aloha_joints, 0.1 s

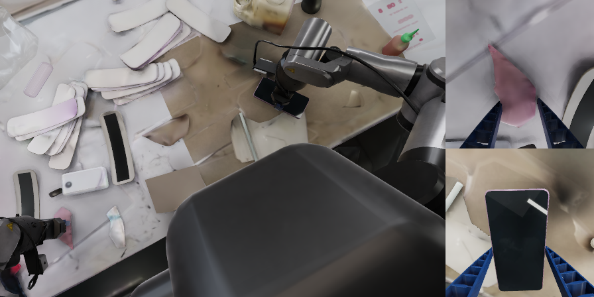R joints -33 -64 43 -98 117 -76 92, 323 -320 64, -1 0 -100, 57 -82 -1, 77. L joints -44 79 -82 -77 -83 -39 105, 293 477 16, 0 0 -100, 35 94 0, 49. Camera 138 -11 905, 15 -8 -99, -46 -89 0
[-0.769, 1.380, -1.440, -1.344, -1.443, -0.687, 1.837, 0.48, -0.569, -1.120, 0.745, -1.704, 2.048, -1.333, 1.601, 0.76]

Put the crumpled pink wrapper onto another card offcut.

[-0.766, 1.379, -1.440, -1.341, -1.440, -0.685, 1.842, 0.07, -0.739, -1.032, 0.806, -1.435, 1.995, -1.323, 1.096, 0.59]
